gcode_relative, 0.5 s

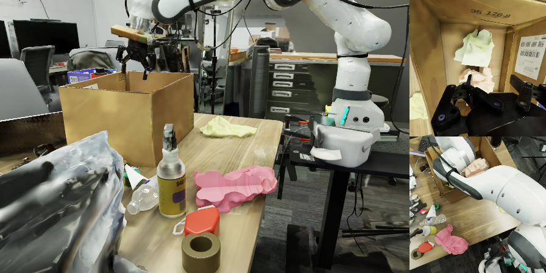R 793 253 286, 23 4 -97, 97 5 23, 82. Camera 204 1222 456, 28 -89 -35, -95 -30 0

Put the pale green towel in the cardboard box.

G91 G1 X-9.8 Y-2.9 Z30.8 A-0.2 B-0.6 C-0.4 S82.0
